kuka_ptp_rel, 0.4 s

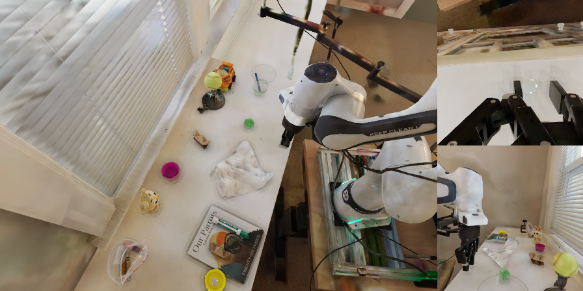R joints -12 -36 -20 -165 -15 131 2, 280 -161 25, 1 0 -100, 34 94 0, 38. Camera 486 267 799, 3 -45 -89, -100 -8 1

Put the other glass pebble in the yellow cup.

PTP_REL {A1 -0.05, A2 0.28, A3 -0.08, A4 -0.32, A5 -0.09, A6 0.59, A7 0.00}
GRIP(37.9)
